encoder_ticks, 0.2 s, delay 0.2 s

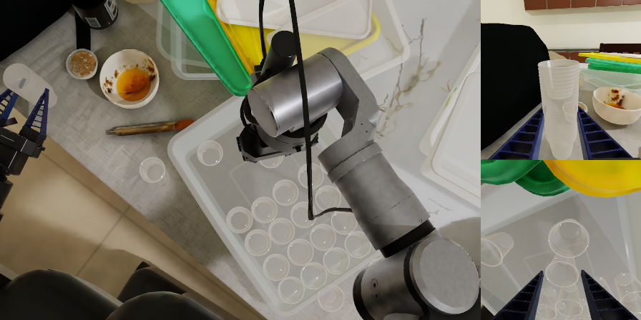R joints -79 -13 64 -62 -74 88 -72, 350 37 46, -11 7 -99, 70 -70 -13, 54. L joints 0 67 -86 -87 -87 99 -71, 233 434 83, 99 11 8, 11 -99 0, 43. Camera 196 5 965, 13 8 -99, 52 -85 0
1153,1900,2773,1345,1206,3051,1224,54,2049,2805,1072,1063,1055,3180,1242,43

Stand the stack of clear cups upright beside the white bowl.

1187,1669,2759,981,1205,3078,1111,54,2073,2773,1119,1111,1032,3150,1227,70
